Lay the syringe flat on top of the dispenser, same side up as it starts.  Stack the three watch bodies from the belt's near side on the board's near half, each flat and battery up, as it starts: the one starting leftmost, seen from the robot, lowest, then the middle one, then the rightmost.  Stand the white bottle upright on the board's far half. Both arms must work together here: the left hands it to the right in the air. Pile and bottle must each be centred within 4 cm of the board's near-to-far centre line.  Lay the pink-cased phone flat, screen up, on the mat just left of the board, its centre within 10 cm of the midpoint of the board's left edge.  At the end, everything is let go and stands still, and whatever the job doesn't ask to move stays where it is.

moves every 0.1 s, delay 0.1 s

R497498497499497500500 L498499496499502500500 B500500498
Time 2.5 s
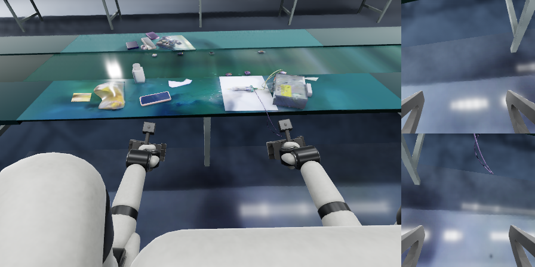C545 R583653387509565575598480505089e578600268 L447653385487565575598520499089e456600266

R493497493497494500500 L498496493499504499500
R486492484494488499500 L492494483497508499500
R479491476491483499500 L488493475494511499500
R474488468489479498500 L477490464492514500500
R473486464487476496500 L474488457492517500500
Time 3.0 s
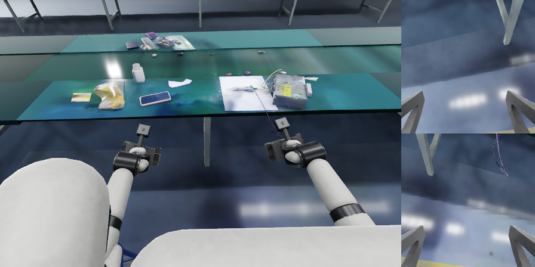C545 R575648379494573569594481528089e586597265 L443650376499570572597518483089e446597258

R470484463487474495500 L472488452491519501500
R472484463487474494500 L474491450489520502500
R473479466488475493500 L475490450489520502500
R474478466488475493500 L476489451490520502500
R474479465489475492500 L478490450490520502500
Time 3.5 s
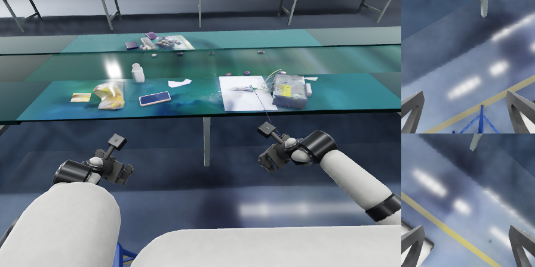C545 R558640360476587543570485570089e603584267 L427642352518580557586515451089e427585240

R475478466490475491500 L479492449489520502500
R475478467491476490500 L480493448489520502500
R477476470492477489500 L481493448490520502500
R476475471493477488500 L480494447490519503500
R475475472494477488500 L476495447489517504500e512503473
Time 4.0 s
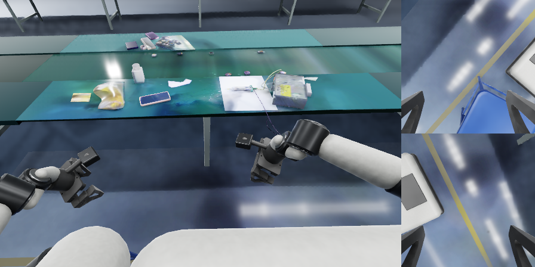C545 R543631340478597514531493595089e609564278 L415635328530589535562509422089e421575225

R474474474495477488500 L476494449490517504500e515508477
R471473475496477488500e481455535 L475489454492516503500
R475477479498480489500e478460532 L478490461494513503500
R478480482499483490500 L483494467495511503500e511508490
R485486488499488493500 L490497477496507502500e511512495
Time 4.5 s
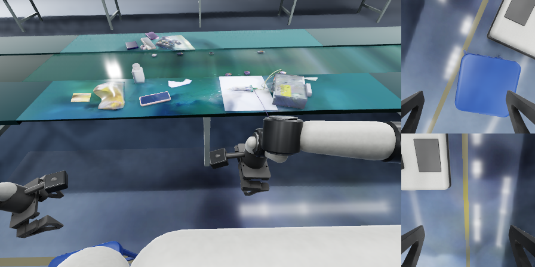C545 R530621325496600501494499600089e603546292 L403630305529595512537500407089e425575216

R489492491499492496500 L492495487498503501500
R497496499501497498500 L497495497
L499497501
hold
R502501499 L501499502
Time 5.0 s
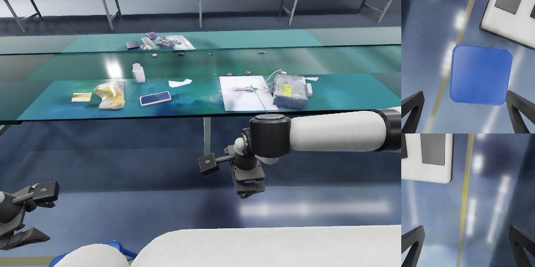C545 R527618323498600500487499599089e598541296 L401630301528595510535499407089e428577214

R501501499 L501499502
L501499502
hold
hold
hold
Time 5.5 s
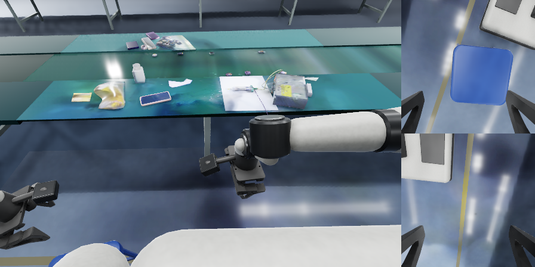C545 R528619323499600501487499599089e599541297 L401629302528595510535499406089e428577215

hold
B505499500
B510498500
B515497500
B518496500
B519496500
B519496500
B519495500
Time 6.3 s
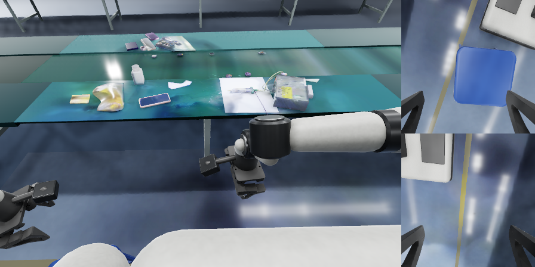C546 R526622323499600501486499599089e597544297 L400632301528595510536499407089e427580214

B519495500
B519495500
B519495500
B519495500
B519495500
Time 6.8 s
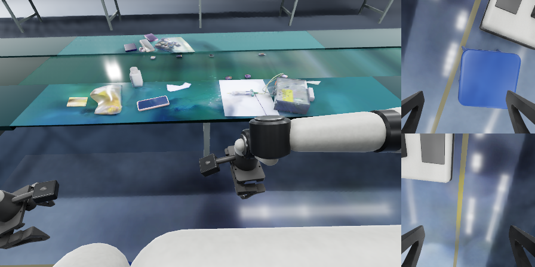C546 R526621321499600501487499599089e597544294 L400632300528595510535499406089e426580213

B519495500
B519495500
B519495500
B519495500
B519495500
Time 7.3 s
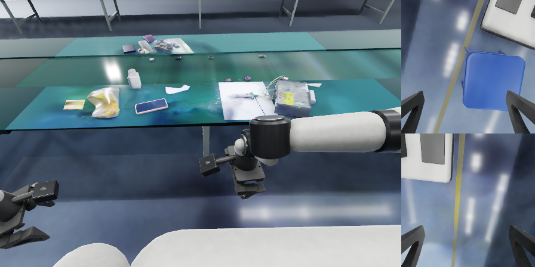C545 R525620322499600501486499599089e596542296 L398631301528595510536499407089e425578213

B519495500
B518495500
B518495500
B518495500
B519495500
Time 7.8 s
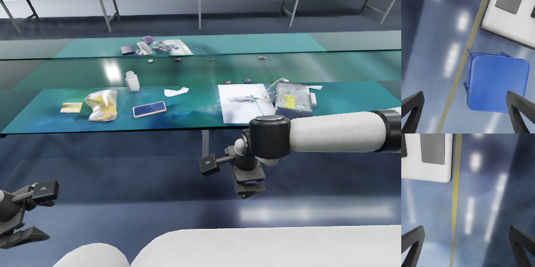C546 R528621324499600501487499599089e599543297 L402631303528595510535499406089e428579216

B519495500
B519495500
B519496500
B519496500
B519496500
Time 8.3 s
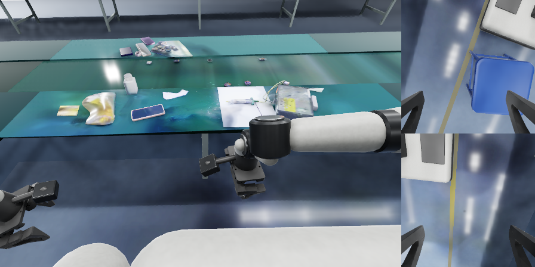C545 R525621322499600501487499599089e596544295 L399632301528595510535499406089e425580213

B519495500
B519495500
B519495500
B519495500
B519495500
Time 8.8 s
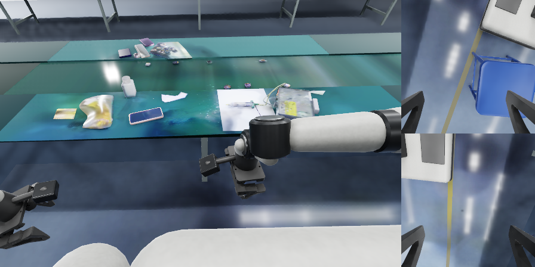C546 R526623322499600501487499599089e597546295 L400634302528595510535499406089e426582214

B519495500
B519495500
B519495500
B519495500
B519495500
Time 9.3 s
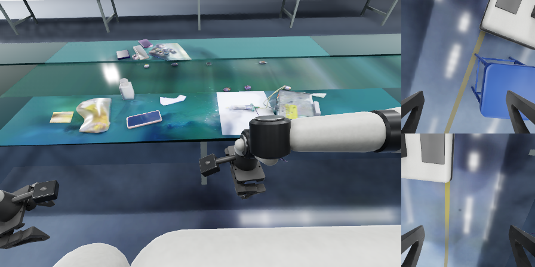C545 R527620322499600501488499599089e597543294 L400631302528595510534499406089e426579214

B519495500
B519495500
B519495500
B519495500
B519495500
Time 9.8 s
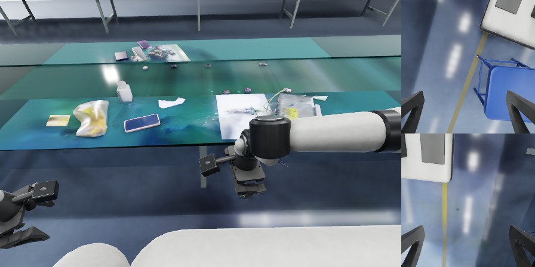C546 R525623323499600501488499599089e595546295 L398634303528595510534499406089e424582215

B519495500
B519495500
B518495500
B518495500
B518495500
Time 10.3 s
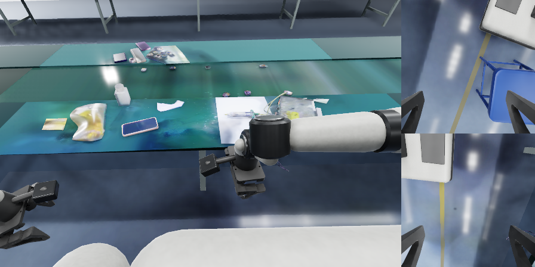C547 R525623320499600501487499599089e595545293 L398633300528595510535499406089e424581212

B519495500
B519495500
B519495500
B519495500
B519495500
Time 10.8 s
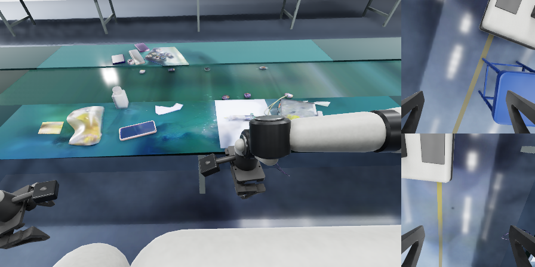C546 R525622324499600501487499599089e596544297 L398632304528595510535499406089e425580216

B519495500
B519495500
B519495500
B519496500
B519496500
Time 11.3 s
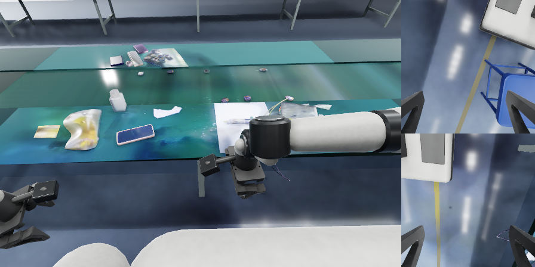C546 R527623323499600501487499599089e598545296 L400633303528595510535499406089e426581215

B519495500
B519495500
B519495500
B519495500
B519495500
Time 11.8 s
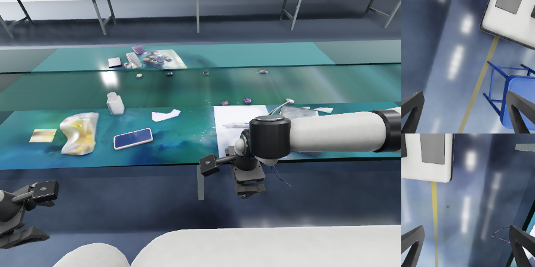C545 R524621322499600501488499599089e594543294 L397631302528595510535499406089e423579214

B519495500
B519495500
B519495500
B519495500
B519495500
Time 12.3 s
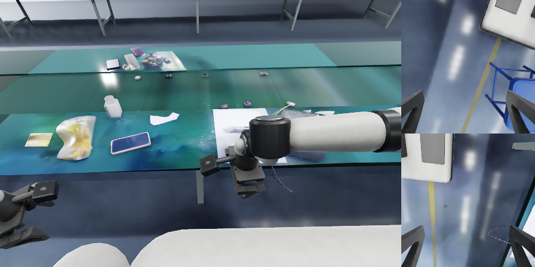C545 R524619323499600501487499599089e595541295 L398629302528595510535499406089e424577214

B519495500
B518495500
B518495500
B518495500
B519495500
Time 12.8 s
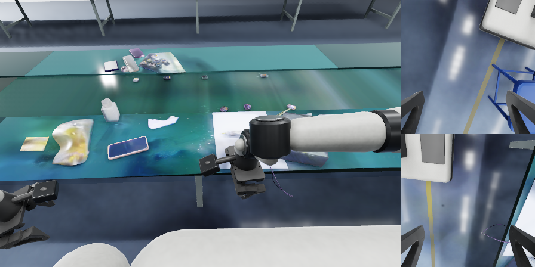C546 R524622323499600501487499599089e594545296 L397633301528595510536499407089e424580214

B519495500
B519495500
B519495500
B519496500
B519496500
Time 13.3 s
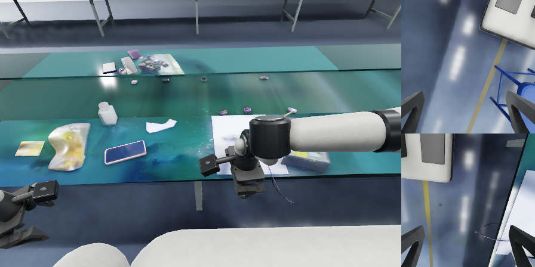C546 R523624322499600501488499599089e594546294 L397634302528595510534499406089e422582214

B519495500
B519495500
B519495500
B519495500
B519495500
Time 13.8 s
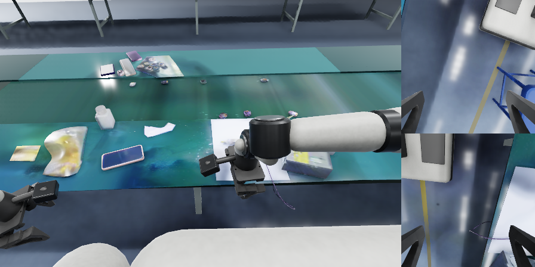C546 R524622323499600501486499599089e595544297 L398632301528595510536499407089e425580214

B519495500
B519495500
B519495500
B519495500
B519495500
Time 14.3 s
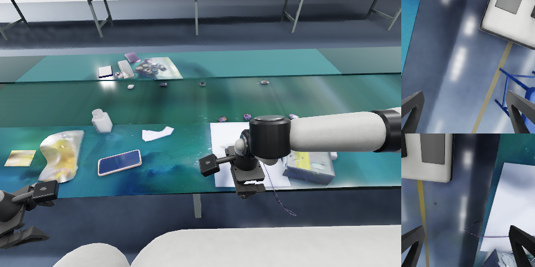C546 R523622322499600501487499599089e594544295 L397632301528595510535499406089e423580213

B519495500
B519495500
B519495500
B519495500
B519495500
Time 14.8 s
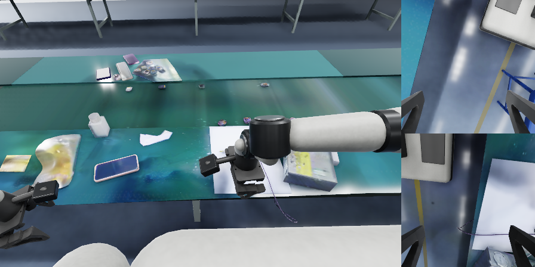C546 R525620322499600501487499599089e596543295 L398631301528595510535499406089e424579214

B519495499
B518495500
B518495500
B518495500
B519496500
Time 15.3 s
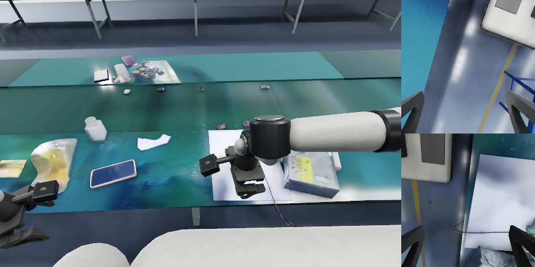C545 R525622322499600501487499599089e596544296 L399632301528595510536499407089e425580213

B519496500
B519496500
B519495500
B519495500
B519495500
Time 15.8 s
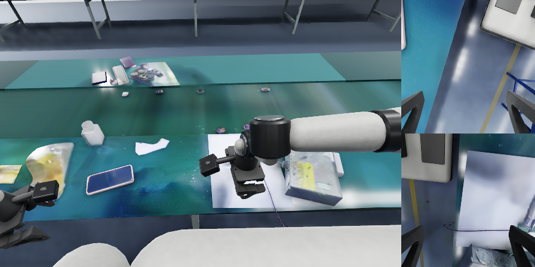C545 R524620323499600501487499599089e594543296 L397631303528595510535499406089e423579215

B519495500
B519495500
B519495500
B519495500
B519495500
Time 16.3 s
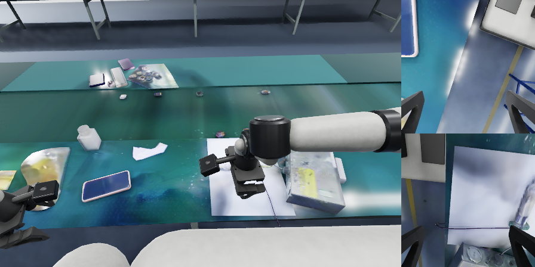C546 R524625319499600501487499599089e595547292 L398635297528595510535499407089e425583210

B519495500
B519495500
B519495500
B519495500
B519495500
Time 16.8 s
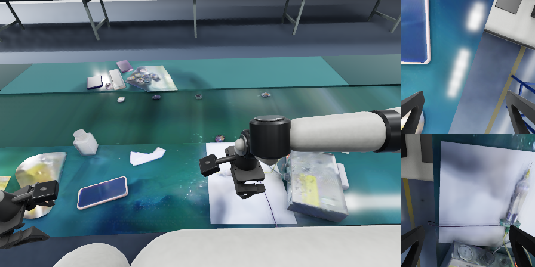C546 R525624321499600501486499599089e596547294 L399635299528595510536499407089e426583212

B519495500
B519495500
B519495500
B519495500
B519495500
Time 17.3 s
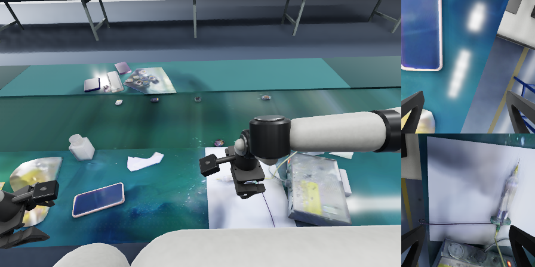C545 R526621323499600501487499599089e597543296 L400631302528595510535499406089e426579214

B519495500
B518495500
B518495500
B518495500
B519495500
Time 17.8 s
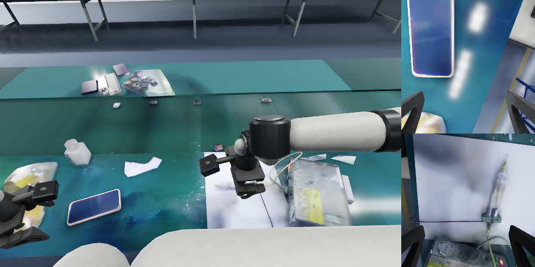C546 R528619318499600501488499599089e599541291 L402629298528595510534499406089e427577210

B519495500
B519495500
B519495500
B519496500
B519496500
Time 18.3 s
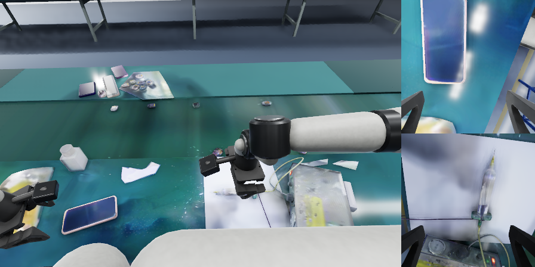C545 R526624322499600501487499599089e596547295 L399635301528595510535499406089e426583213

B519495500
B519495500
B519495500
B519495500
B519495500
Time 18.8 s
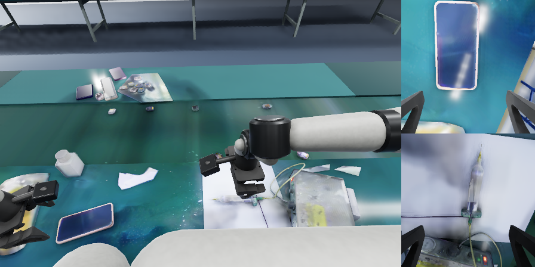C546 R521623322499600501486499599089e592545295 L395633300528595510536499407089e422581212

B519495500
B519495500
B519495500
B514496500
B509497500
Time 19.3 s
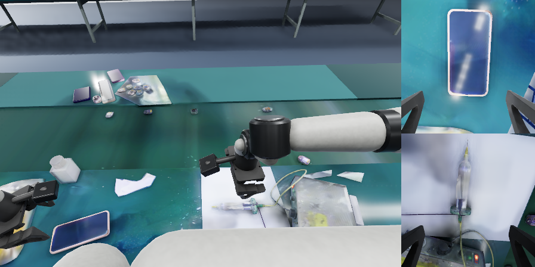C546 R526624319499600501486499599089e597547292 L400634298528595510536499407089e427582209

hold
hold
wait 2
R501506499 L504505500
R502513498500502500500 L507510499500501502500
R504528496500504500491 L513523500499502504500
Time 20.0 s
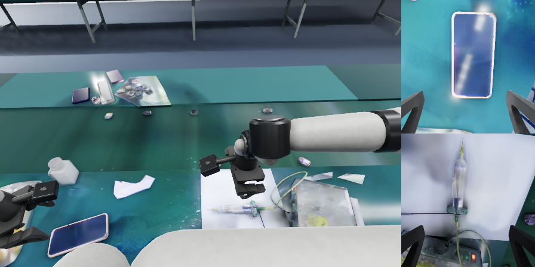C545 R526623322499600501488499599089e597547294 L400633302527596510534500406089e426581213

R506540493499505499491 L519533500498502505500e508510497
R506545491499505499488 L520537498497501505500e510513498
R504545491500505500493 L517532502500500505500
R502533493500504501494 L508521503501500503500
R501522495 L504513502
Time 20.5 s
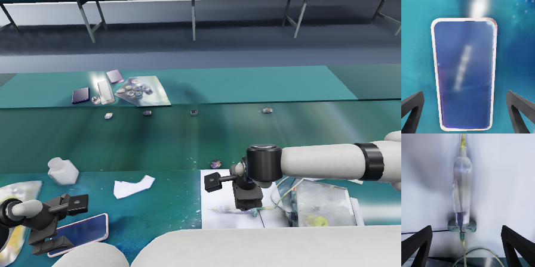C545 R529643317500600499497501600072e596558291 L409650301521598505531499405089e429584212

R499508502e498502501 L500506502e506507501
R500503503e498498503 L500503501e506508501
R499499502
hold
hold
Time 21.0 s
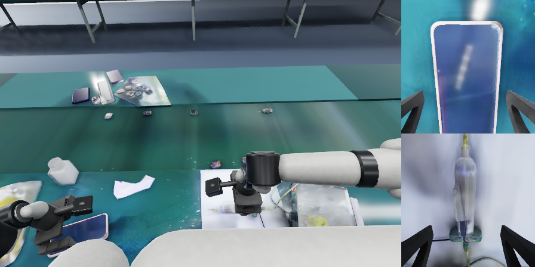C545 R529645318499600500498500600071e596561291 L409651302520598506532500405089e430585213

hold
R499505500500500500492 L500502499
R499510500500500500492 L500504499
R498516499500500500486 L501507499
R497521498500500500491 L500510499e506508501
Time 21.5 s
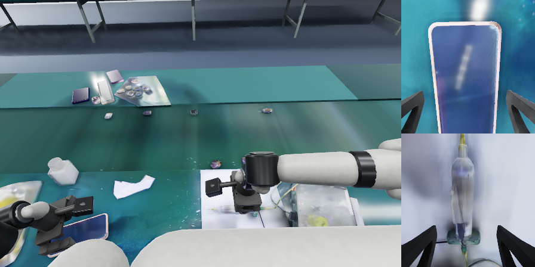C545 R529648319500600500498500600058e595562290 L409652301520598505531499405089e430586213

R498521499500500500492 L500510500e508509502
R498519499 L499509501
R498512500 L499506501
R498507501 L499504501
R498503502501500500495 L499503502
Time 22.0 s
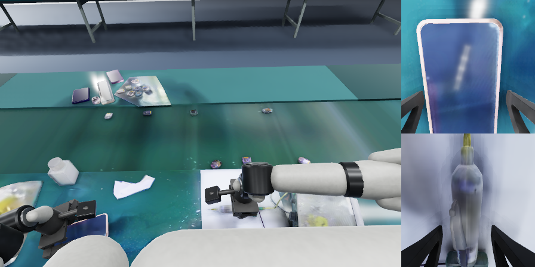C545 R529656318500600500498500600051e594567290 L409656300520598505531498405089e432588214

R499502502501500500495 L499502502e505505501
R499501501501500500488 L499501502501500501495e506506501
R500501501501500500491 L500501501501500500495
R500501501500500500460 L501501499500500500460
R501501502500500500464 L500501499500500500460
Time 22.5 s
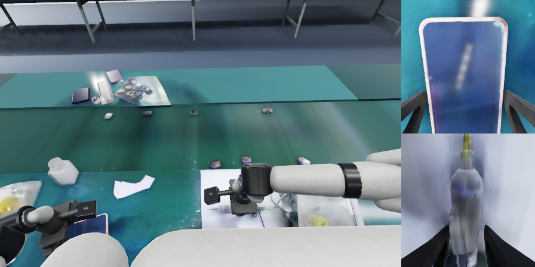C545 R529656318500600500498500600024e593567290 L409656301519598506531500405077e433589214

R500501501500500500477 L500501500500500500460
R500501501500500500477 L500501500500500500460
R500500501500500500477 L500501500500500500460
R500495501 L500498500
R500490501 L500496500
R500476500 L500491500
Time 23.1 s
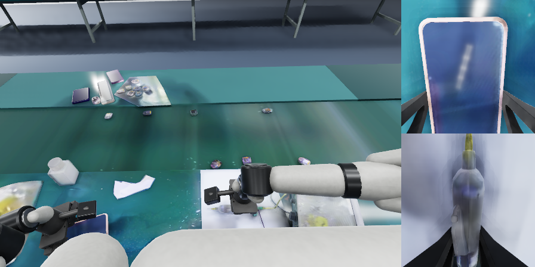C545 R528656318500600500497500600023e594566290 L409656301519598506531500405077e433589214

R500464500 L500488499
R502460500 L499485501
R503462498 L499485501
R502471498e504476506 L500487501
R502480498e502481505 L500490501
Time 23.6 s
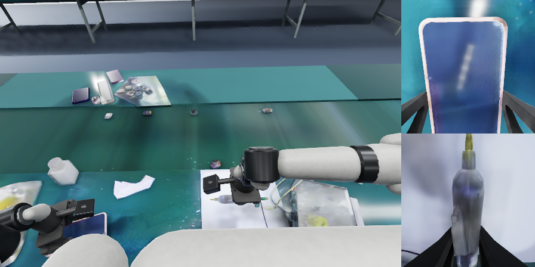C545 R528639318499600500497500600023e596558292 L410651300520598505530499405077e433589213

R503490500 L499494500
R502496498 L499496500
R502499496 L499497501
R501499496 L499497501
R501499496 L499497501
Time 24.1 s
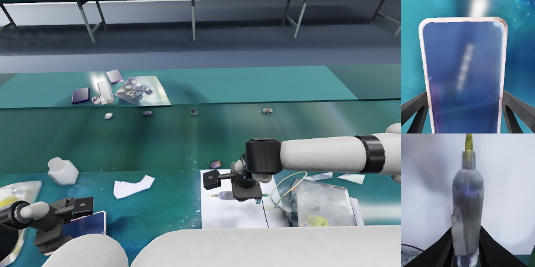C545 R528637319499600501497499600023e596555293 L410650301520598505530499405077e433589213

R502499496 L499497500
R501498498 L499498500
L500499500
hold
hold
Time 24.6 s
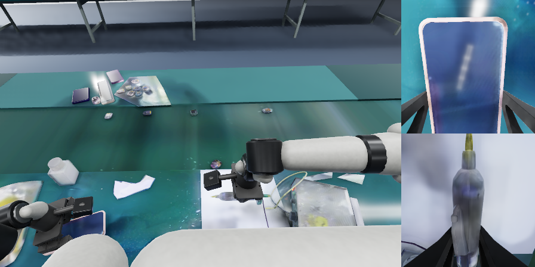C545 R528636318499600500497500600023e597554292 L409650301519598505530499405077e433589213

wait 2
R504500499 L505500501500503500490
R507500498 L510500502500506500490
R516500496500498500490 L522500504500513500490
R521500495500496500490 L532500506500519500490
R533500494501495499490 L542501508499525500490
R540499495501495500490 L546501508499527500490
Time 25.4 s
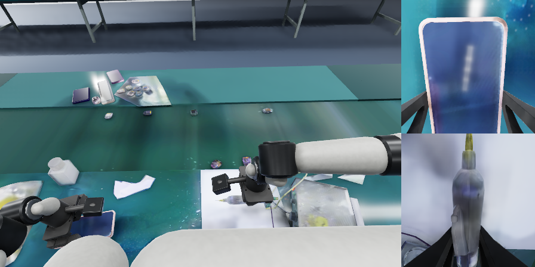C545 R536637315499600500492500600023e603547287 L421649303520598501509499400077e431587214

R547499492501495500490 L547500509500529500490
R551498493501494499490 L546498511501529501490
R551498491500494499490e517459468 L545498512501529501490
R551497492501494499490e512462468 L546498513502529501490e471477535
R552497495502494498490 L544497514502528501490e468471544
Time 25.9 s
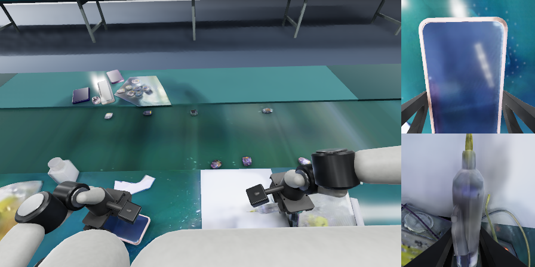C545 R558636309497600499480501598023e613531273 L445650307520598490461498408077e422582225

R555498495502495498490 L544497513502529501490
R550501493501495498490 L543496515502529501490
R548503491500495498490 L543494518503528501490
R538505492499496499490 L539493522504526500490e508505543
R533506495500497499490 L537497521504524500490e515513538
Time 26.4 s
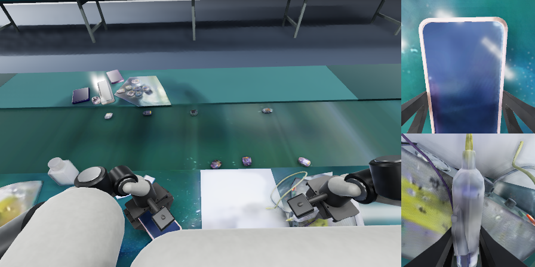C545 R580636306498600500471499596023e616521260 L469651310513597481421498438077e416576246

R522508497500497499490 L528502517503519500490
R515510497 L524508512502514499490
R507510498 L513513506501508500490e508502517
R504509499 L507513502500504500490e502495514
R502506500 L500507505
